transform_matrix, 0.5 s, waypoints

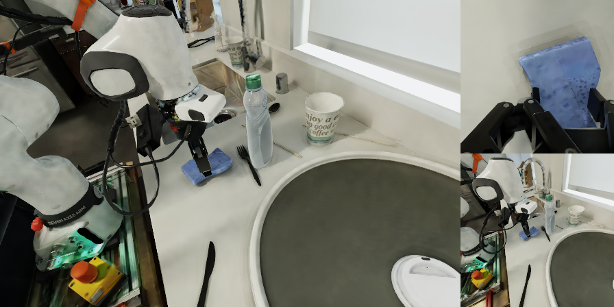R 324 -68 23, 1 3 -100, 12 99 3, 52. Camera 283 -482 415, 20 71 -67, 89 -41 -18
matrix: -0.993 0.120 0.005 0.324 0.120 0.992 0.026 -0.068 -0.002 0.026 -1.000 0.023; gripper: 0.052

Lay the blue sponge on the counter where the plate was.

matrix: -0.990 0.138 -0.003 0.316 0.138 0.990 -0.007 -0.075 0.002 -0.007 -1.000 0.016; gripper: 0.087
